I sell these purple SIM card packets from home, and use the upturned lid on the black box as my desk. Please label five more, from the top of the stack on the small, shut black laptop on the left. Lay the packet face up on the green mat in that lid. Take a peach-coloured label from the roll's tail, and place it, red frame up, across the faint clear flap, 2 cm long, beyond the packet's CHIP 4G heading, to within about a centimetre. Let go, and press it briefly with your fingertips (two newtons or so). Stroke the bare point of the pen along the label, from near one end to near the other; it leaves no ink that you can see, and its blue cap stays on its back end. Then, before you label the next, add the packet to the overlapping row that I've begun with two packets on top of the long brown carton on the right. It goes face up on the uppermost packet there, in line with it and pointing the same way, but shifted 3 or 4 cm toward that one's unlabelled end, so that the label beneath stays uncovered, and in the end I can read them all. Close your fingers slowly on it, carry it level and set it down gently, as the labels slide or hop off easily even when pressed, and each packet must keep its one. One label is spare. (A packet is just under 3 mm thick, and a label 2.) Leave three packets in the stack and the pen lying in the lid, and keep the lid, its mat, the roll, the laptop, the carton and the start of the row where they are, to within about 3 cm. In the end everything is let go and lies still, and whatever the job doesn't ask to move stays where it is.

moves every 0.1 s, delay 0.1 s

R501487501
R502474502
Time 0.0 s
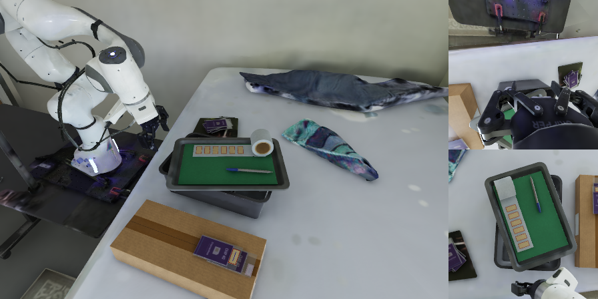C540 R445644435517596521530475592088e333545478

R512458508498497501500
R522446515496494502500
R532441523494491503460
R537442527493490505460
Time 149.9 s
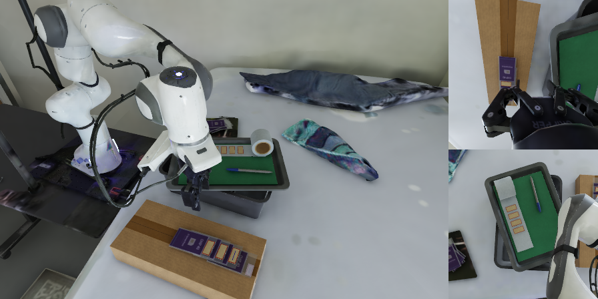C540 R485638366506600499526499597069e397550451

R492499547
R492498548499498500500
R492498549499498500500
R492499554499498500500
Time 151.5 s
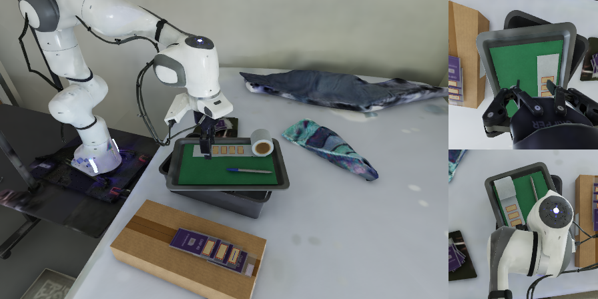C540 R489638414503600501511498599069e381542465

R492500540497498500500
R491500542497498500500
R491500543497498500500
R492500548497497500500
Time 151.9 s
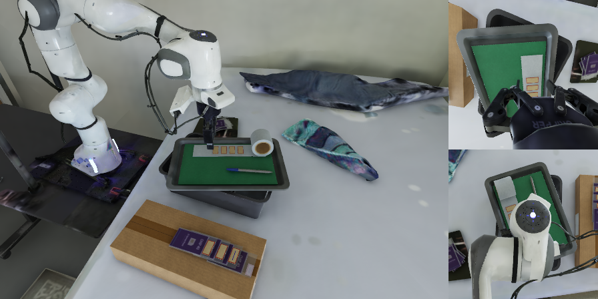C540 R490637428503600502507498600069e378541468

R492500539497498500500
R492500540497498500500
R492501541497497500500
R492501546497497501500
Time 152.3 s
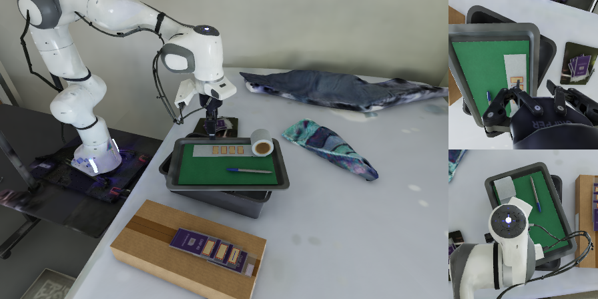C540 R491637440502600502503498600069e376540470

R491501538497498500500
R491503539497498500500
R491505540497498500500
R491507545497498500500
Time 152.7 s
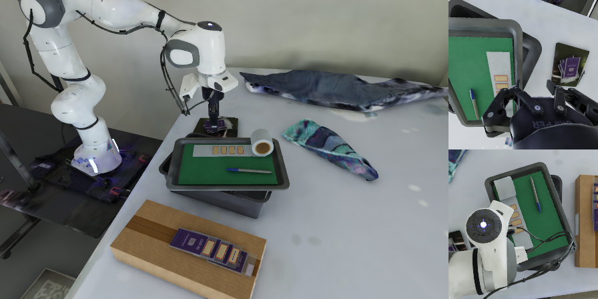C540 R492638452501600502499498600069e376540471

R492507537497499500500
R492510537497499500500
R493512538497499500500
R494515542498498500500
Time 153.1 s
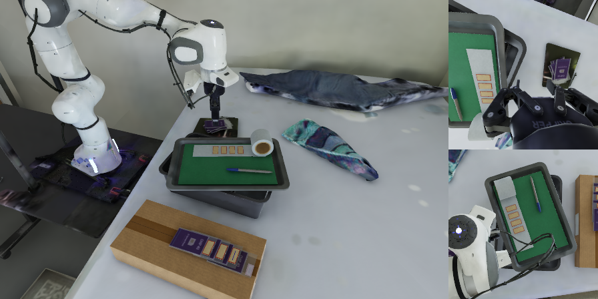C540 R492640463500600502496498600069e376540473

R494514534
R496518534
R497522535498500499500
R497526540498499499500
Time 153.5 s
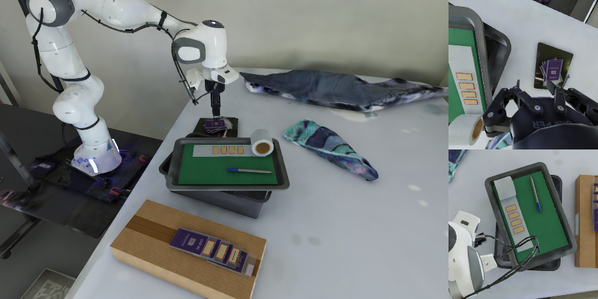C540 R492643475500600502493498600069e377540474

R496522534
R496524534
R497526533
R497530536498500500500
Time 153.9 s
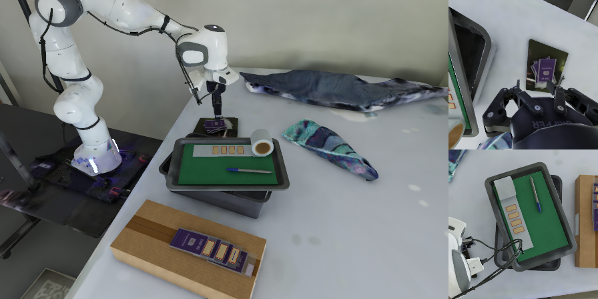C540 R493649485500600501491499600069e380541476

R496525529
R496525528
R497523525
R497521524
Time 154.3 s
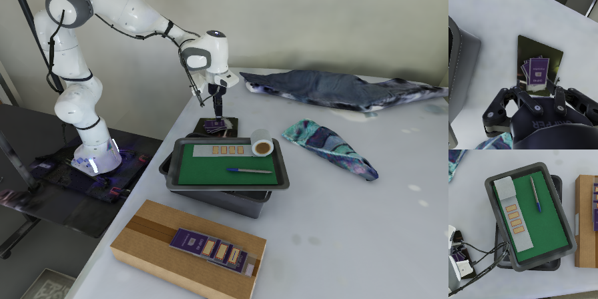C540 R493656495499600502490498599069e385542477

R496516517498500499500
R496515510
R496515503
R495514501497501499500
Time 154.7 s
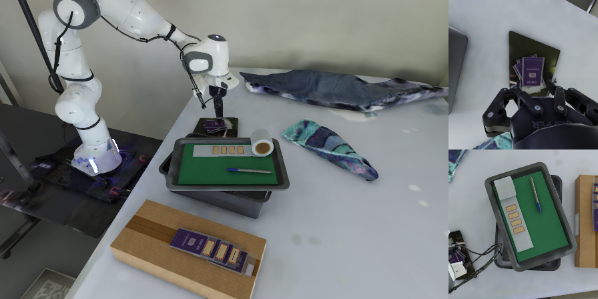C540 R494661500499600502489498599069e388543478

R494514500497501499500
R494512500497501499500
R493510500
R493508500
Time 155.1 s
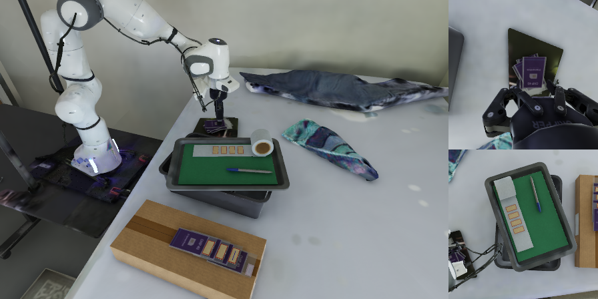C540 R494664500499600502489498599069e390544478

R493506501
R493505500
R493504501
R493504501
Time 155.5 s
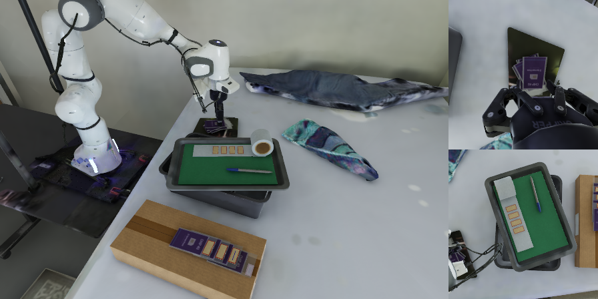C540 R494665500499600502489498599069e390544478

R493504501
R493505501
R493504501
R494502500
R496501499
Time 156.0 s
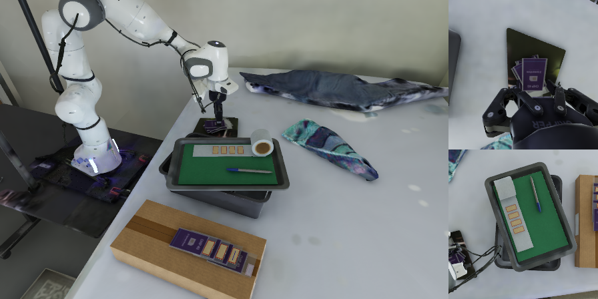C540 R493667500499600501490499599069e391544478

R497501499
R497501499
R497502499
R498502499
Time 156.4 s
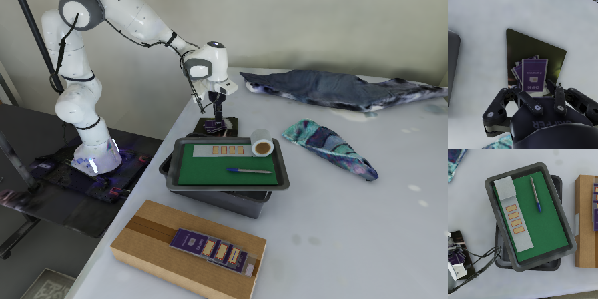C540 R493668500500600500490500599069e391544478

R498502499
R499502500
R499502500
R499503500
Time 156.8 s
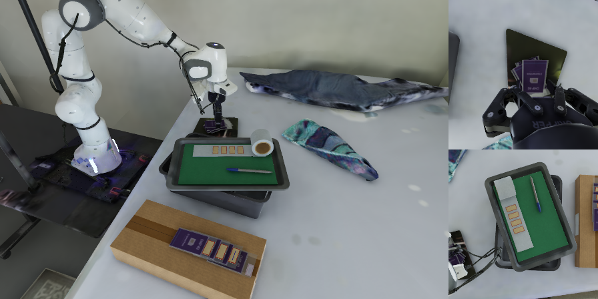C540 R493668500500600500490500599069e391544478

R499502500
hold
hold
hold
R500501500
R500502500
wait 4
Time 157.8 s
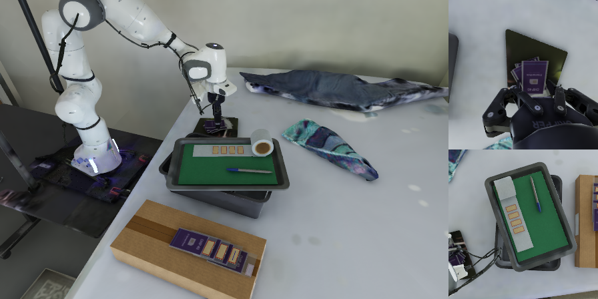C540 R492669500500600500490500599069e391544479

R501500499500500500471
R501500499500500500471
R501500499500500500474
R501500499500500500484
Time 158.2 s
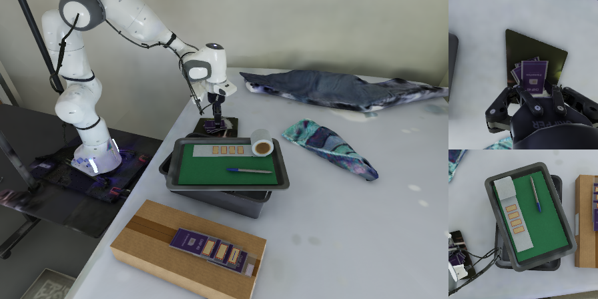C540 R492669500500600500490500599056e391544479

R500500500500500500484
R500500500500500500484
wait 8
R500496500
R500491500
R500483500
R500475500
R498465491
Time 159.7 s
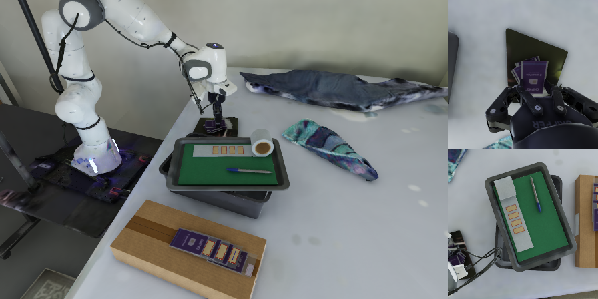C540 R493668500501600500490500600056e390544478

R494457482
R491447469
R489439459501500502490
R488439450
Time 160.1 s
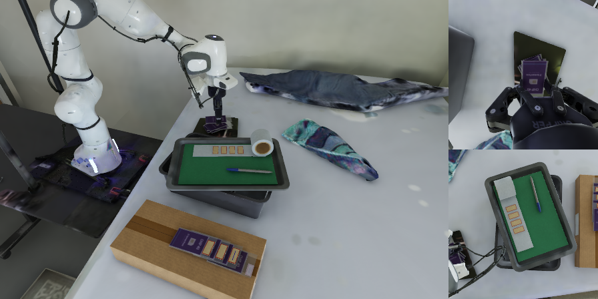C540 R494658495502600499492502600056e385542477

R486441445502500502490
R486455448503500503490
R486468453503499503490
R487478458503499503490
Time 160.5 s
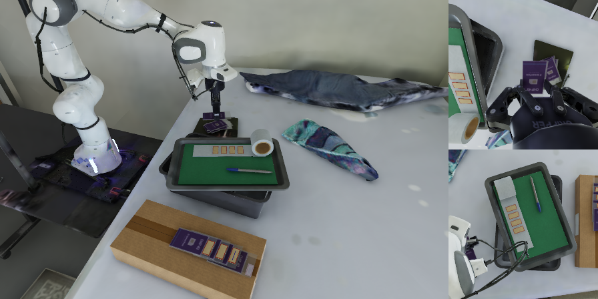C540 R492644477502600497494503600056e376540475

R489486474503498503490
R490489473503498502490
R490491470503498502490
R489491462503498502490
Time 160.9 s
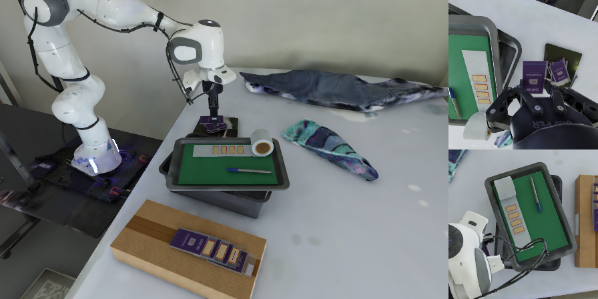C540 R491641465502600497496503600056e374540474

R490492470503498502490
R489492468503498502490
R490492467503498502490
R489492462503498502490
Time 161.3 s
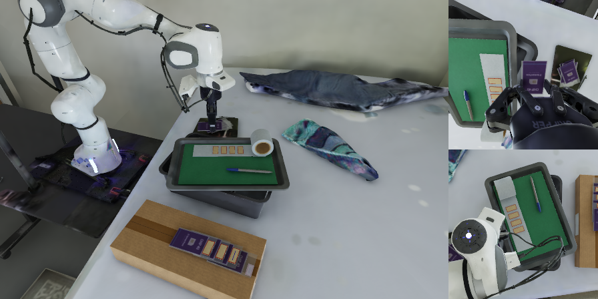C540 R489641454502600497497503600056e374540472

R491491471503498502490
R492492469503498502490
R493492467503498502490
R493493461503498502490
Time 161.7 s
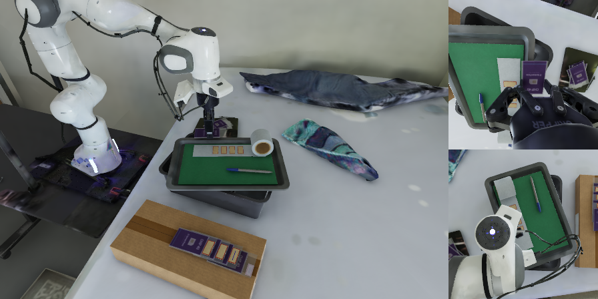C540 R488641444502600498498502600056e373540471

R494494470503498502490
R495495468502498502490
R496496466502498502490
R496495460502498502490
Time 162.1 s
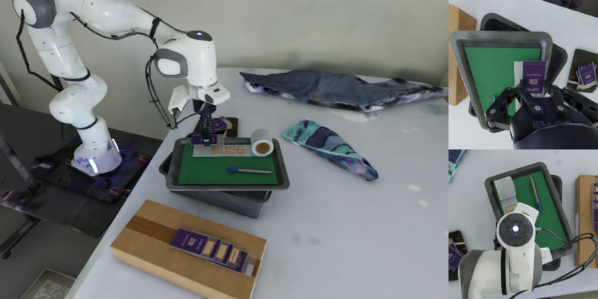C540 R485640431502600498499502600056e374540469

R497496468503498502490
R497496466503498503490
R497496465503498503490
R497495460503498502490
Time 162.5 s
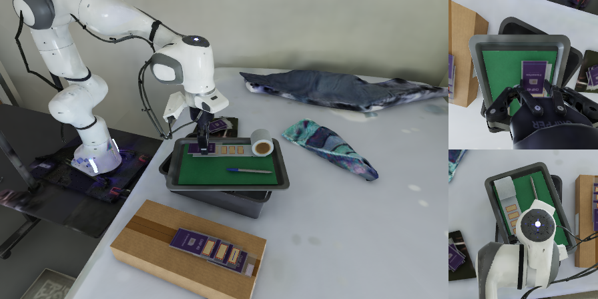C540 R484640420502600497500503600056e376540467

R498495470503498502490
R498495471503498502490
R499495474503498502490
R499495476504498501490
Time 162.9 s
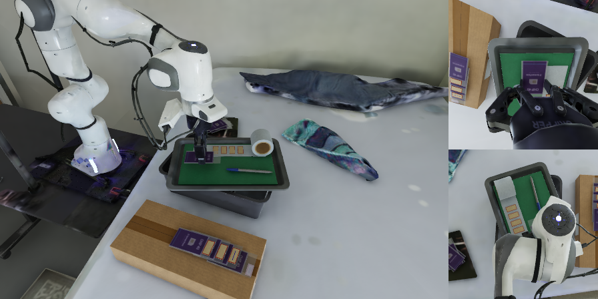C540 R483640409501600497501503600056e379541465

R500500484504498501490
R501506493504498501490
R502508501504497501490
R504507505504497500490
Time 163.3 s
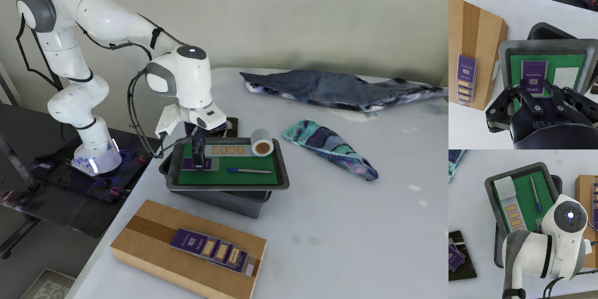C540 R482642403500600496502504600056e381542464

R505505505504497499490
R505503504504497499490
R505501504504498498490
R506500504503498498490
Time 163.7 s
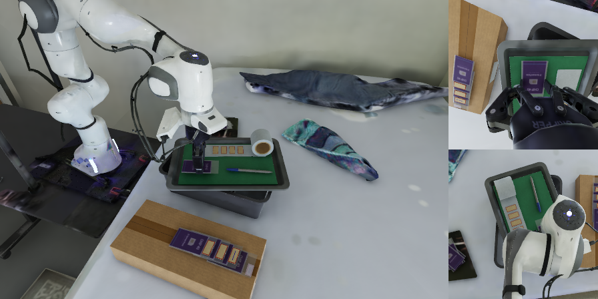C540 R481644403498600497501503600056e383542463

R506499504503498498490
R506499504503498498490
R506499504503498498490
R506499504503498498490
R506499504503498498490
R505499504503498497490
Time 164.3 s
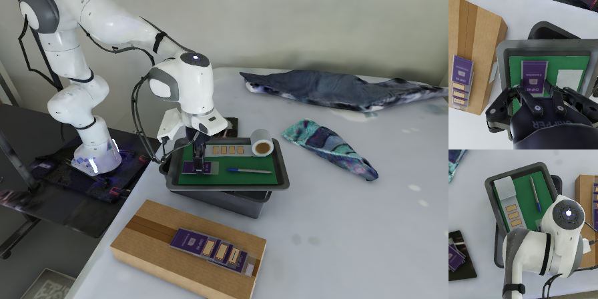C540 R481645403498600497501503600056e383542463

R505499504503498498490
R503500503502499498490
R502502502
R502504502
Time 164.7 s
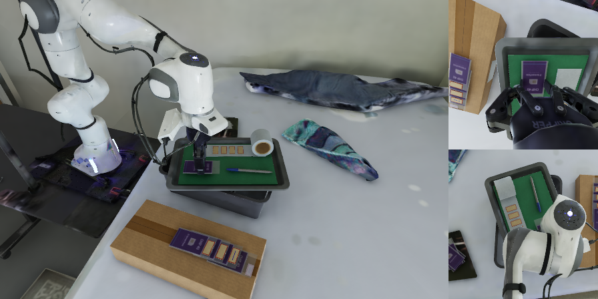C540 R482645403499600498500502600056e383542463

R501505502
R501506502
R500507502
R500507503
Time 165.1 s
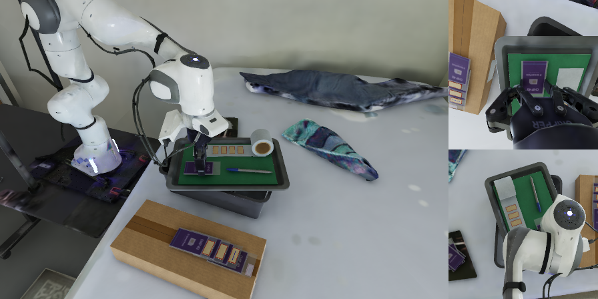C540 R483646403499600498501502600056e384543463

R499505503
R499503503
R499501503
R499501503
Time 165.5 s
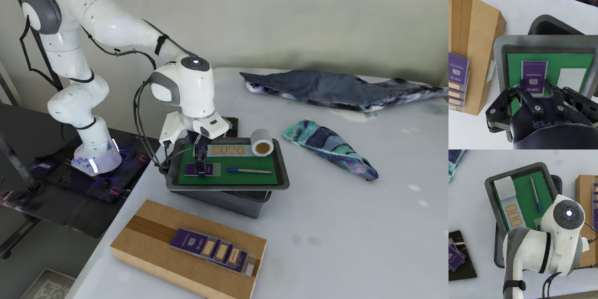C540 R483647403499600498501502600056e385543462

R499501503
R499501503
R499501503
R499500503
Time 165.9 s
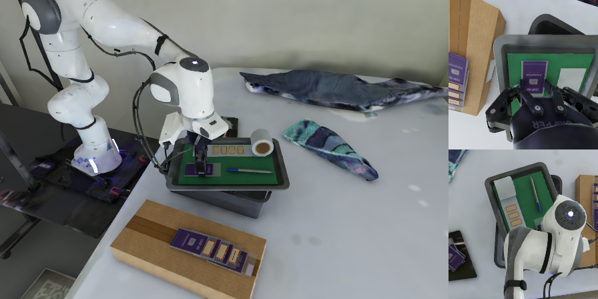C540 R483647403500600499500501600056e385543462

R499500503
R499500503
R499500503
R498500503
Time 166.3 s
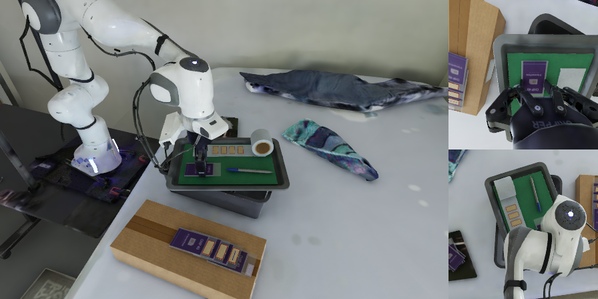C540 R483647403500600499500501600056e385543462

R498500502
hold
hold
hold
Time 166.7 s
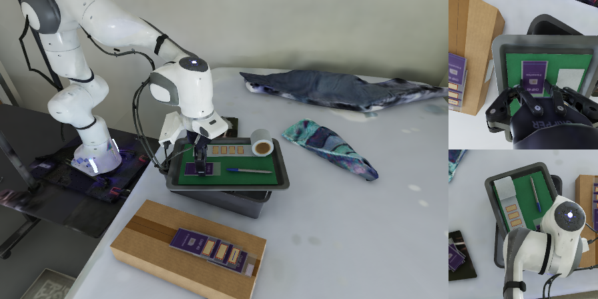C540 R483647404500600500500500600056e384543463

hold
hold
R500500499500500501515
R500500500500500501515
R500495500500500501515
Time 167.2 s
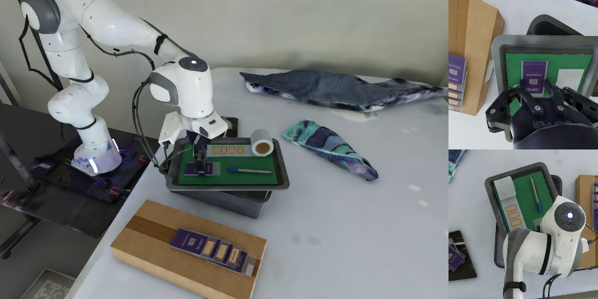C540 R483648404500600500500500600060e384543463

R501490499500500500507
R502481499
R502473499
R507471511
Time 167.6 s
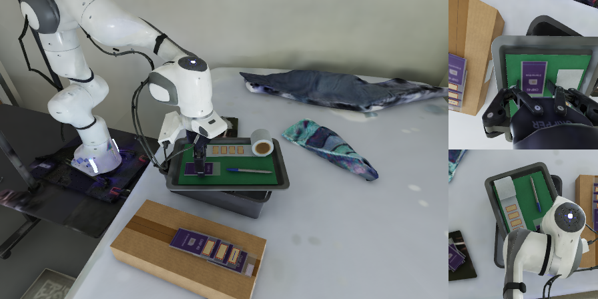C540 R482647404501600500500500600071e383542463

R511471523
R516478536
R519484543
R520488545
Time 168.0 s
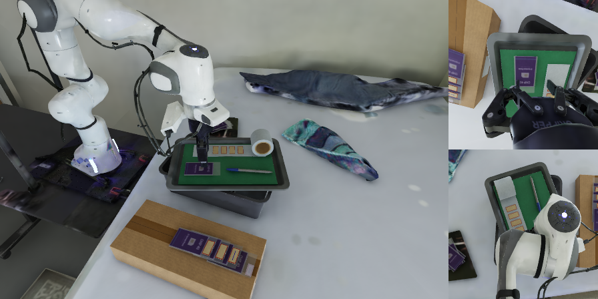C540 R485641411502600500498500600071e381542465

R518491541500502503482
R515492535499502503482
R512492527499502503484
R508497515499502502495
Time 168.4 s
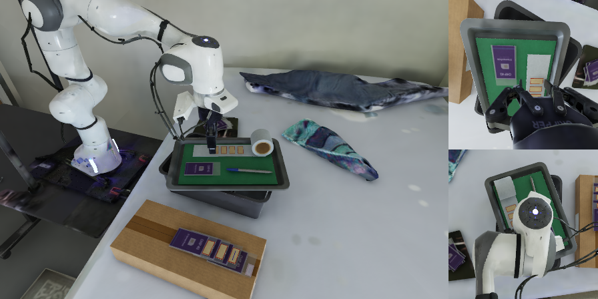C540 R491640424502600501498499600055e381541467

R504502505499502502500
R502505498499502502500
R501507497499502502500
R502507496
